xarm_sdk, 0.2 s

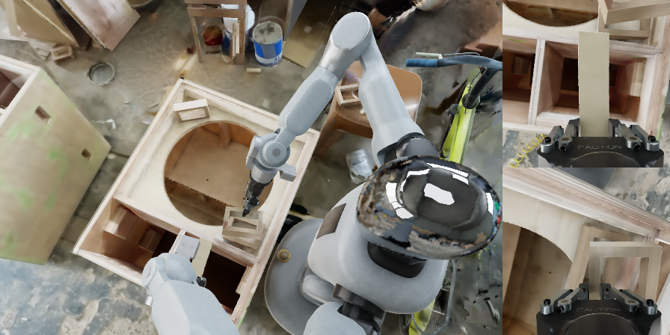R 334 2 789, 8 47 -88, -35 84 42, 15. L 360 261 884, 0 0 -100, -98 -18 0, 39. Camera 198 223 1875, 16 -32 -93, -90 -44 0
right.set_servo_cartesian([333.7, 2.1, 788.9, 154.5, 13.3, -163.8])
right.set_gripper_position(126)
left.set_servo_cartesian([360.1, 261.2, 884.0, -179.8, -0.2, -79.5])
left.set_gripper_position(325)

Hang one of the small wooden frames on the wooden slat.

right.set_servo_cartesian([335.6, -0.4, 789.9, 145.1, 13.1, -167.6])
right.set_gripper_position(0)
left.set_servo_cartesian([359.9, 261.2, 883.9, -179.8, -0.2, -79.5])
left.set_gripper_position(0)
